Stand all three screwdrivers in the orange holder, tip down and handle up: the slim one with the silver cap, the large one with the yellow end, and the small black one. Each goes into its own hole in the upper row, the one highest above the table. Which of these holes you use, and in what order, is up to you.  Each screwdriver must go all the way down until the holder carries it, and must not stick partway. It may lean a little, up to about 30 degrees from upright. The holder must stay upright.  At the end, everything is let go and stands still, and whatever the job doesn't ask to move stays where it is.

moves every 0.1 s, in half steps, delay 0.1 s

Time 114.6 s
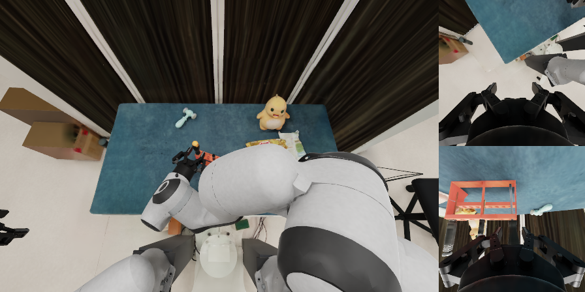C567 R474673317531542585406499535048e536559248 L360629247503600498586497450085e447551167

R480474439473500508500
R479456429465500510500
R486442431463498509500
R495434435461498509500
R506450455472498504500
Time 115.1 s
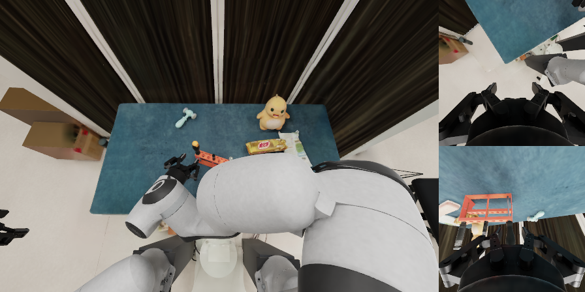C567 R467668306528560575407498536048e539554241 L360629247503600498586497450085e447551167

R516470474485496499500
R519490485493496497500
R519506485493498496500
R515508486491498498500
R514504489493498497500
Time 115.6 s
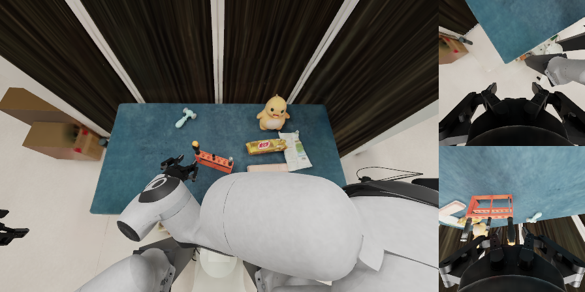C567 R468664303526564572406499535048e541549233 L360629247503600498586497450085e447551167

R510500491
R507496496
R501496498
R500496498
hold
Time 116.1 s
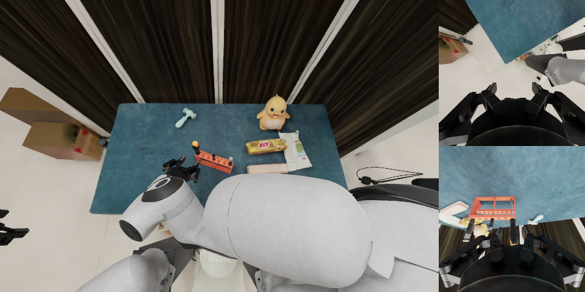C567 R469664303526565571406500535048e542548232 L360629247503600498586497450085e447551167

hold
hold
hold
hold
hold
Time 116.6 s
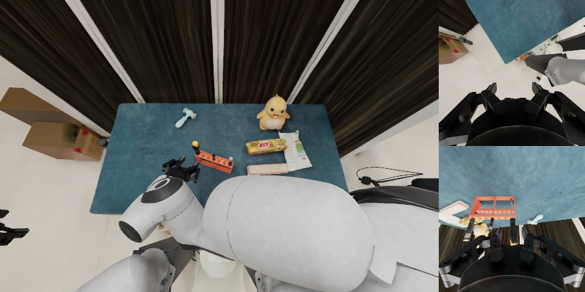C567 R469664302526565572406500534048e542548232 L360629247503600498586497450085e447551167

hold
hold
hold
hold
hold
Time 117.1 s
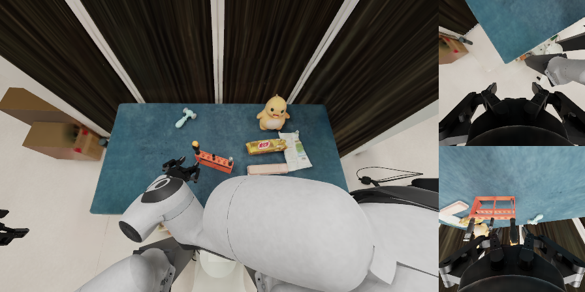C567 R469664302526565572406500534048e542548232 L360629247503600498586497450085e447551167

hold
hold
hold
hold
